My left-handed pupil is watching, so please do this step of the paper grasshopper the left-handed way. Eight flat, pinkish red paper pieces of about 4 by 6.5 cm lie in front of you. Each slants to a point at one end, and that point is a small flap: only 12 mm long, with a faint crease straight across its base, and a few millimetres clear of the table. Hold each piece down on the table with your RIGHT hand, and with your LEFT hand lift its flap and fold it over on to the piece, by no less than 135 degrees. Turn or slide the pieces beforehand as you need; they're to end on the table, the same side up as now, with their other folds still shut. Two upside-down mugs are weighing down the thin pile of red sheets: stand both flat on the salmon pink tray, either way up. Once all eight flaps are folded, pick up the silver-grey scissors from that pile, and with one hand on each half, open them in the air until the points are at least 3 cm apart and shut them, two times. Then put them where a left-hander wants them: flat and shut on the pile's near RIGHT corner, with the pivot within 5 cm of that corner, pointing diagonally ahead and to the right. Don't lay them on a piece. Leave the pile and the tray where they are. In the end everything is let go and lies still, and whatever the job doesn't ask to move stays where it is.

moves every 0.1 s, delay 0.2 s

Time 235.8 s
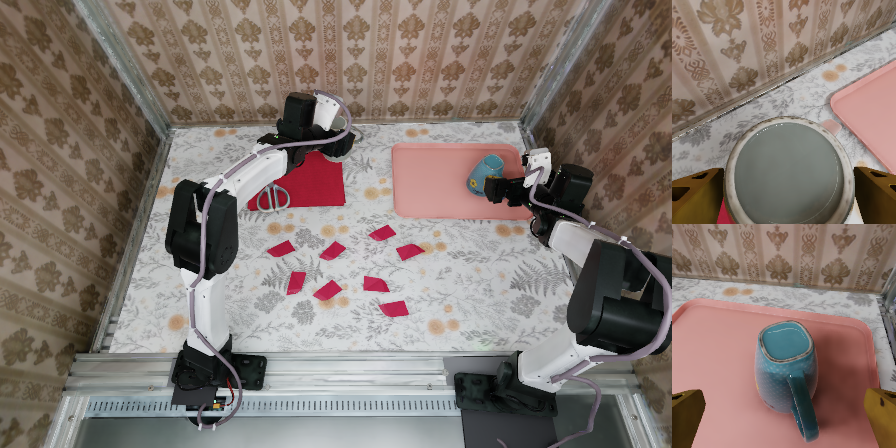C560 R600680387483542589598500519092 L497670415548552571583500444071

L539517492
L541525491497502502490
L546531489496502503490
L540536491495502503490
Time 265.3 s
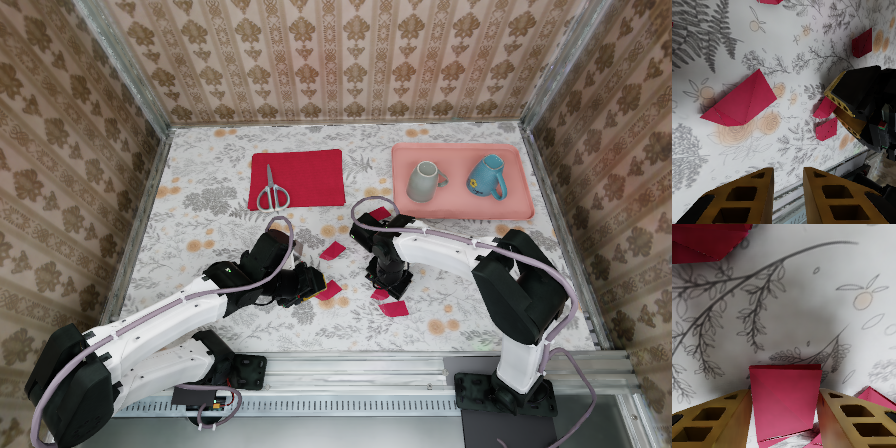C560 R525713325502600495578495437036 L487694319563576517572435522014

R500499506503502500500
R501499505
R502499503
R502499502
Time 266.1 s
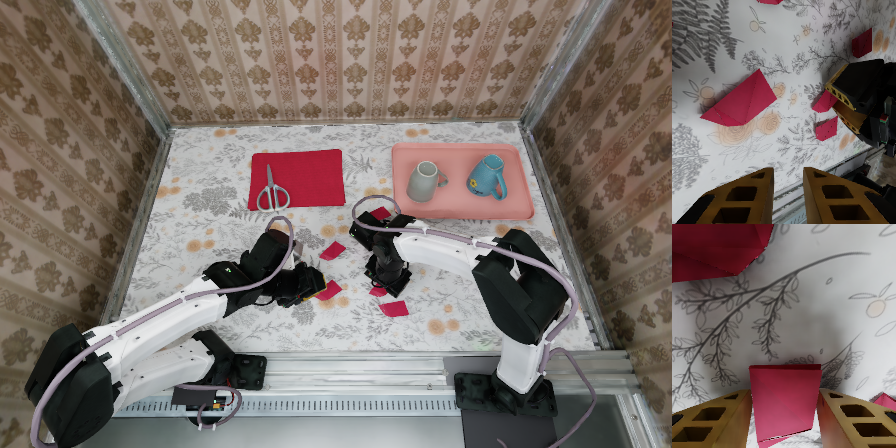C560 R524713328501600499576498435036 L487694319563576517572435522014

hold
R500499499500500500514 L497501504501504502500
R500499500500500500511 L495502507502507504500
R500491500500500500505 L493502510503511505505
R499483500 L493497510504514505505
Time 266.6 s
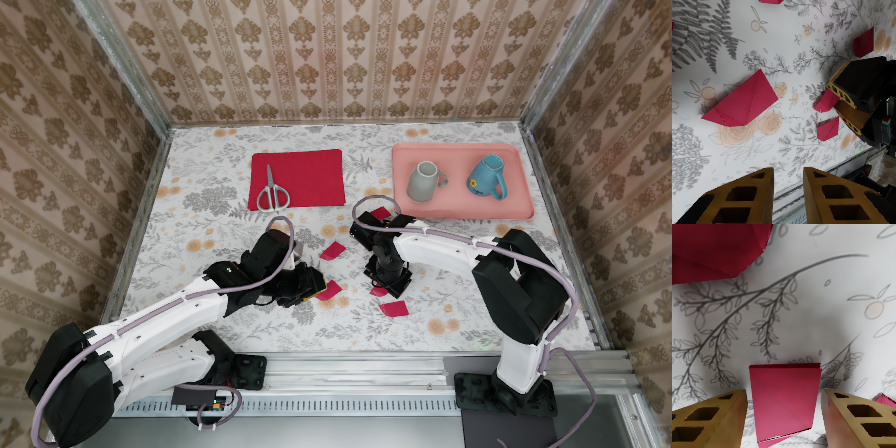C560 R524713327501600499576498435044 L487695319562577517574436521014

R499473500 L493496508503516505506
R499465500 L492498505502517506500
R502469502503492502495 L491500503501517506505
R506478502505485502495 L490501501501517507500
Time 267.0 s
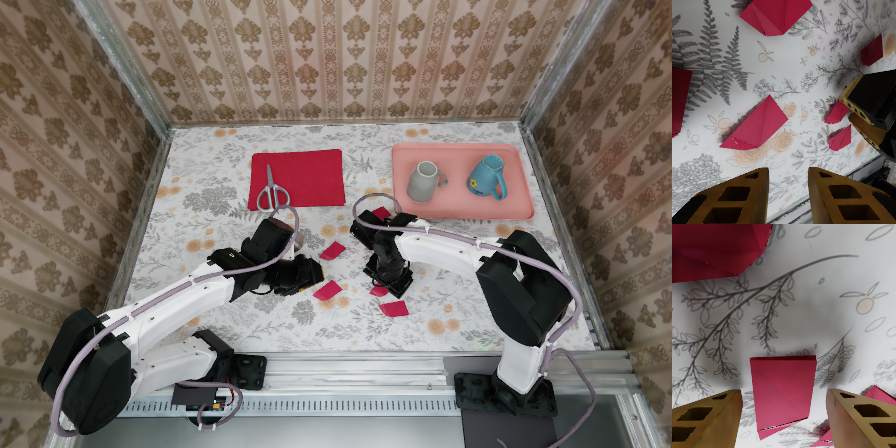C560 R524710328501600499576499435047 L485696325559579515579439512021

R511487502506478502495 L490501501501517507505
R513495502507475502500 L490501502501517506500
R510498506509472503495 L489501502500516506505
R505496510511471505495 L489501502500516506500
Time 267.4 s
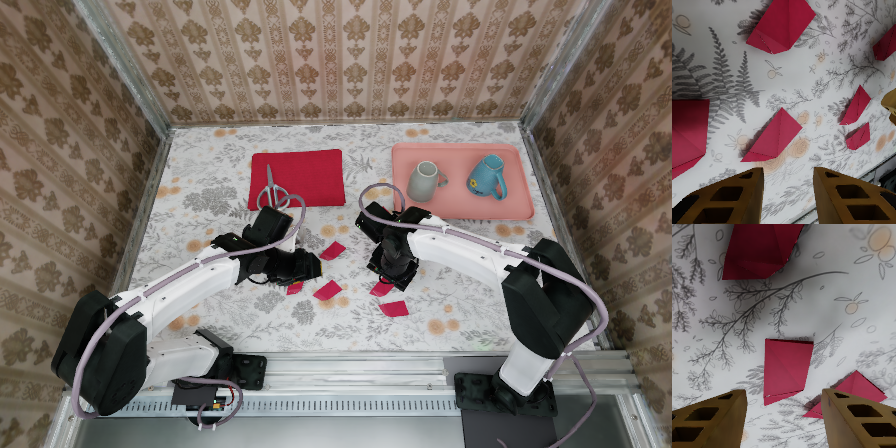C560 R526703328497600504582504443041 L482697329554583511584445500027

R502494512512470506495 L490500501499516506500
R501493513512470507495 L489500501499516507500
R500493513512470507495 L488501501499516507506
R498493512512469508495 L487502501499515507506
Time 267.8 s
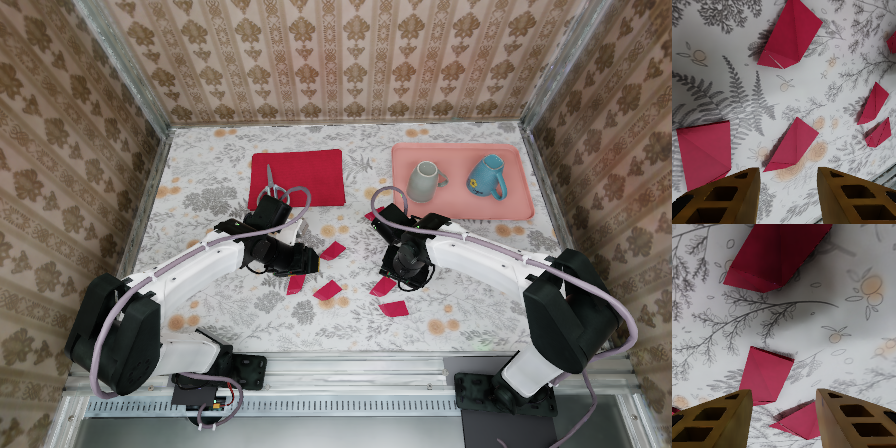C560 R531703329493599510593510465034 L480698332550586507586451488031

R496493511512469509495 L486503501499515508506
R495493511512468509495 L486503502500515509500
R495492511512468509495 L485503503500515509505
R494491512512468510495 L483503504500514509500
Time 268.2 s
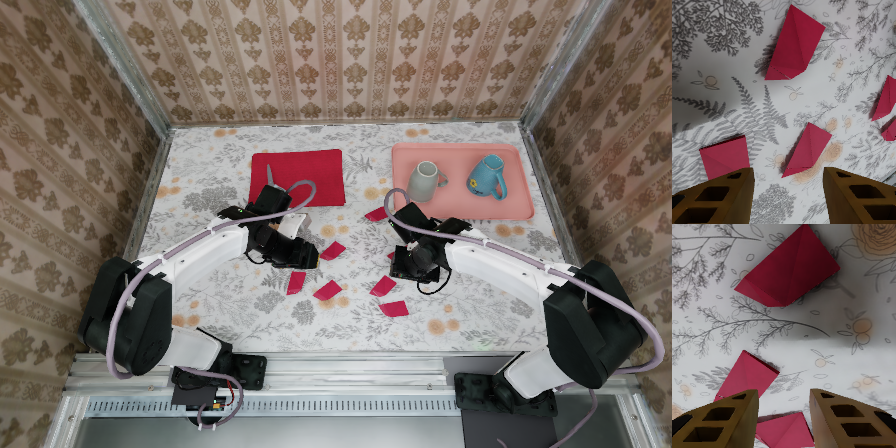C560 R535703331486598516598516490027 L478698336546589503586456476038

R494491511512467510495 L482503503499514510500
R493490511513467510495 L482503503499514510500
R493490510513467510495 L483503502499514510506
R493490510514467511495 L482503502499514510506
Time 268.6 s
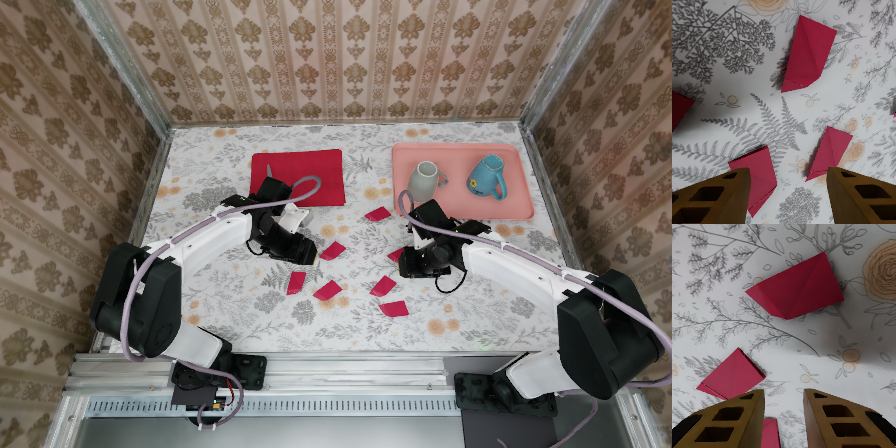C560 R538702333476595519596521516020 L476699340541591501586463464042

R493489510514467511495 L482503501499514510506
R493489510514466511495 L482503502498514510500
R492487510514466511495 L482503502498514510505
R492488509514466511495 L482504502498514511500
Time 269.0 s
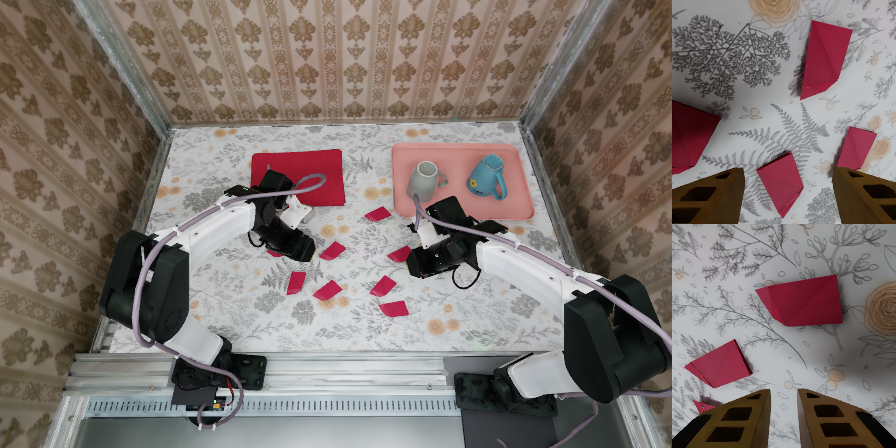C560 R541701335466592518588525541013 L473700343534594500583470453050

R492488508514466511495 L481504501498514511500
R493489508514466511495 L481503500498513511500
R493490508513466511500 L481503500497513510500
R494491508512466511500 L481503500497513510500
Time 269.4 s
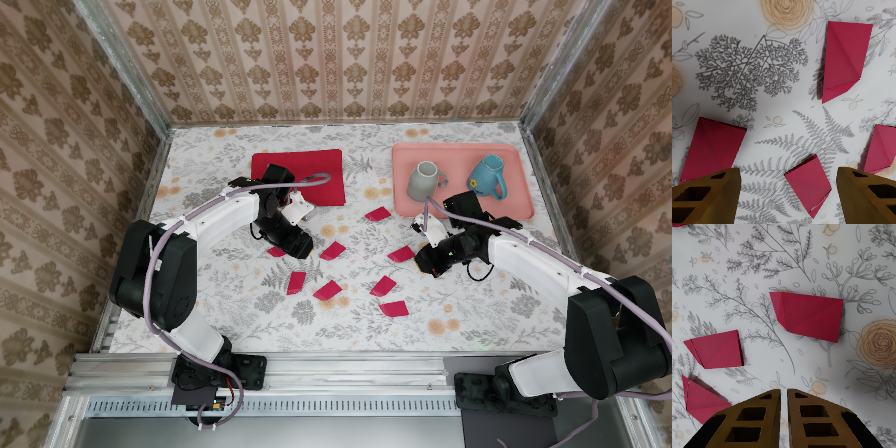C560 R543699337455588517572524565001 L471701347527596500579478442053

R493490508512466511500 L481503501497513511500
R494489506512466511500 L481503500497514511500
R494489505511467511500 L481503499497514511500
R495489504510467511500 L481503499497513511500
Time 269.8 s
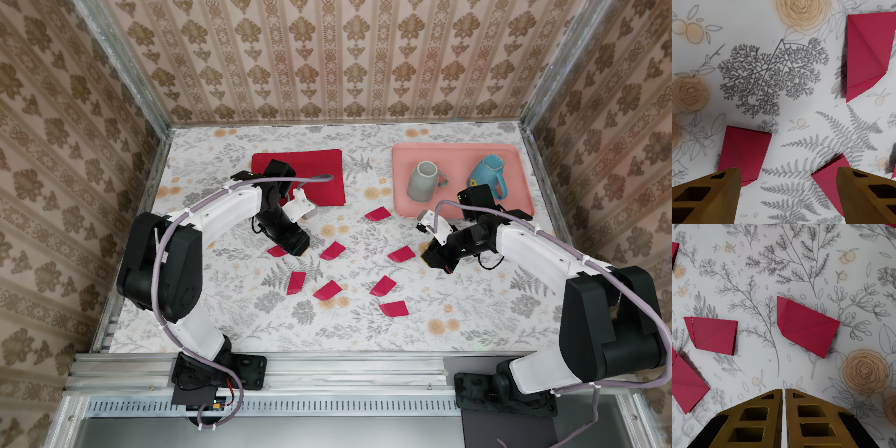C560 R546698340446583513551520584000 L468702351520598501573486433053

R496490503510467512500 L481504498496513511500
R497490501509467512500 L482504499496513511500
R494492498506475511500 L484503496495510509500
R493492497505477511500 L484502494496509509500
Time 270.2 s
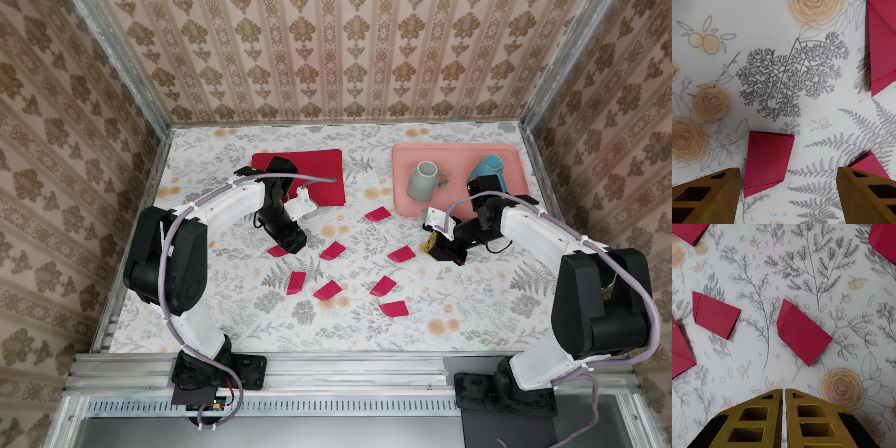C560 R548697343440580505525513596000 L465703354513599502565493425053

R493492496505478511500 L484502494496509509500
R495492499504480511500 L485502494495509508500
R496492500504479511500 L487504493495509509500
R496492499504478511500 L488506492495510509500
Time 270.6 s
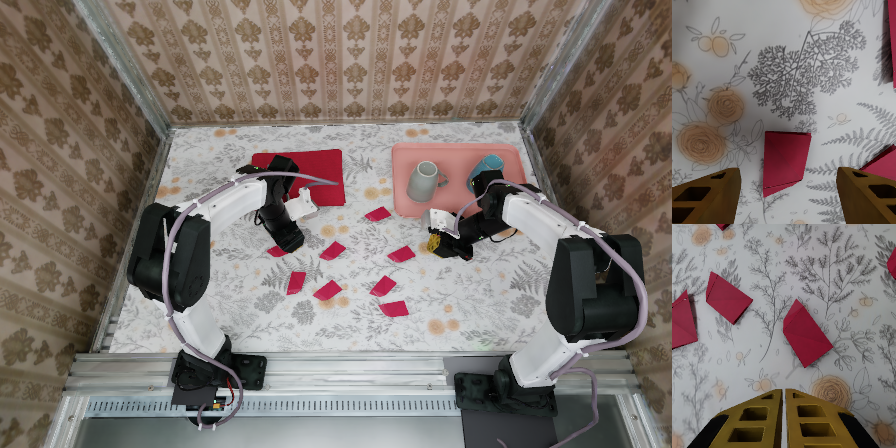C560 R549696344437577498504506600000 L464704356508600504559498419053

R495493498503480511500 L489505490495509509500
R494494496501486510500 L490504490495507507500
R492494494499492509500 L492503490495505506500
R491494495497495509500 L493502489494504505500
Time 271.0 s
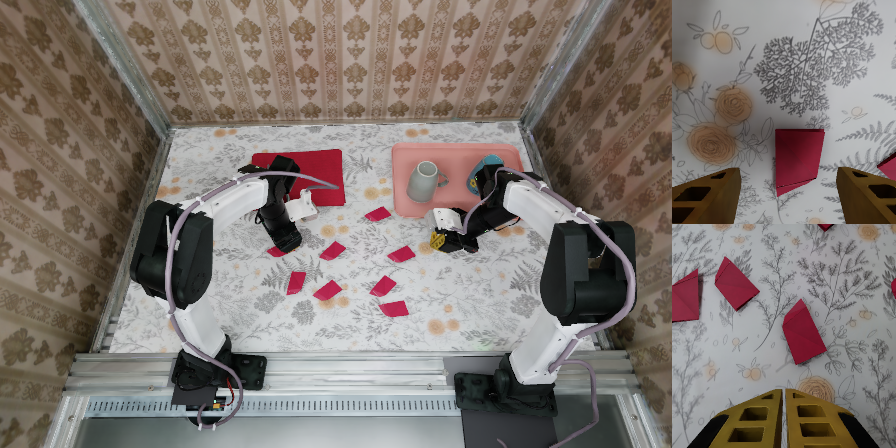C560 R551695345436576491486500599000 L462705357503600504554502416053

R491494497497497509500 L494502489494503504500
R491495498496498508500 L494502489494503504500
R492496499497499507500 L495502489494503503500
R494497499498500505500 L496500490495502503500
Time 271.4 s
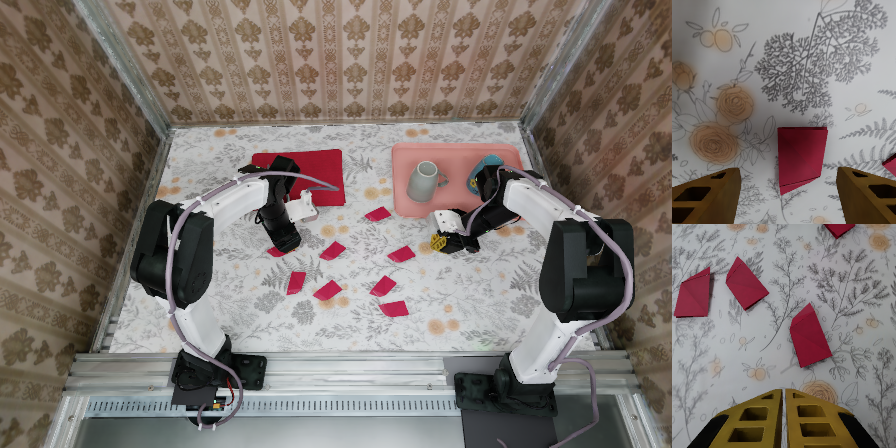C560 R551695344434574488481499598000 L461705356502600504552502415053

R496497499499500503500 L498499493497501502500
R498498500 L499499496
hold
hold
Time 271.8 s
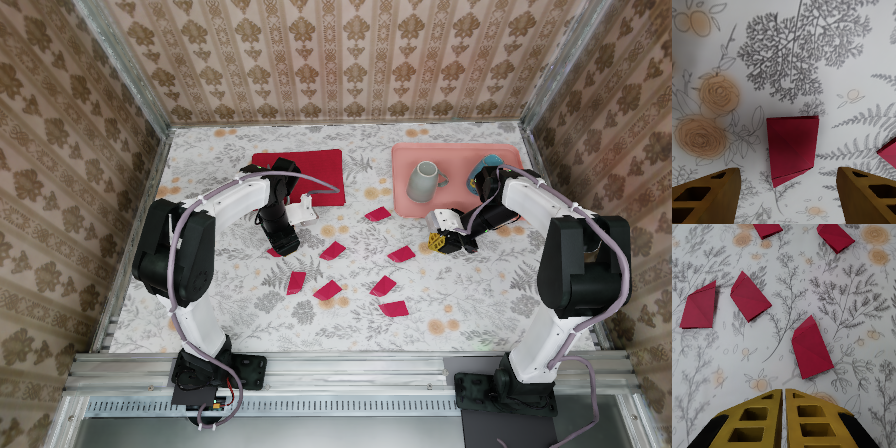C560 R549694344431571486481500598000 L460706354499600499551500414053

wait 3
L500506500
L499512499
L499516498
L499518497
L499518498
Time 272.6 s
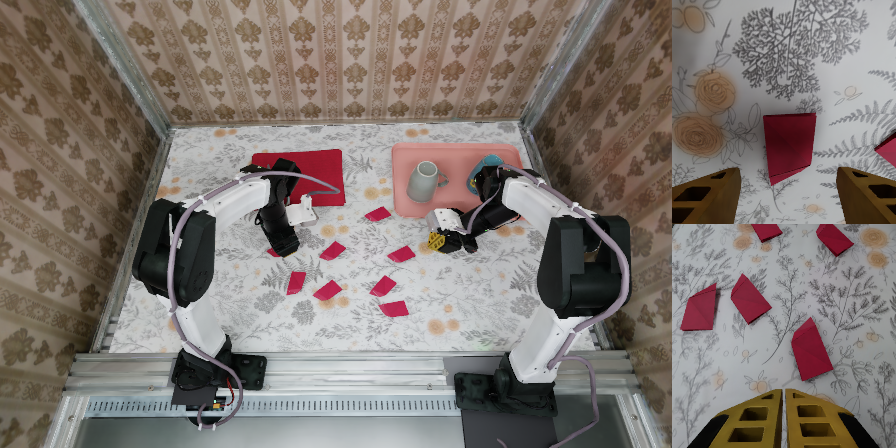C560 R549694344430570486481500598000 L460706353499600499550499414053

L500517501
L501516502
L500516501
L500515500
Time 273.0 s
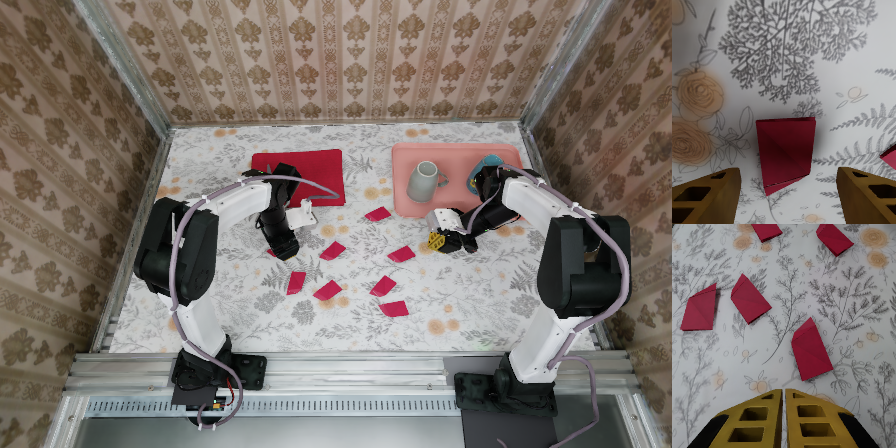C560 R549694344430570486481500598000 L460709353499600498550499414053

L500515500
L500513501
L500511500
L500509500
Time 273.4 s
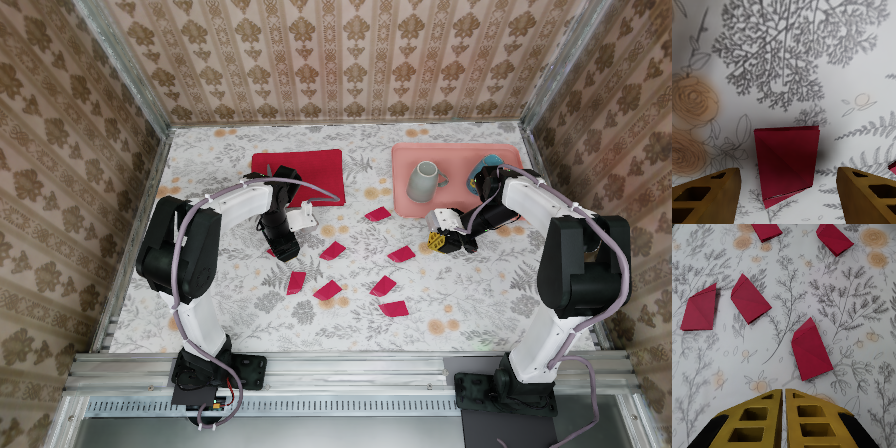C560 R549694344430570486481500598000 L460711353499600498550499414053

L500508500
L500508499
L499508499
L500507499
